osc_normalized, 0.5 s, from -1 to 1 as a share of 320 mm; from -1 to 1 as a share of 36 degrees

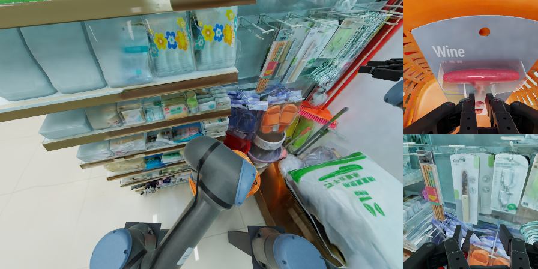R 550 -557 1335, 77 54 -34, 57 -82 0, 53. L 353 -244 639, 26 -44 -86, -85 -53 1, 16. Camera 70 7 1602, 56 2 -83, 3 -100 -1

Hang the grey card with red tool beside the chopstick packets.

[0.000, 0.000, 0.000, 0.000, 0.000, 0.000, -0.24, 0.003, -0.006, 0.059, 0.000, 0.000, 0.000, 1.00]
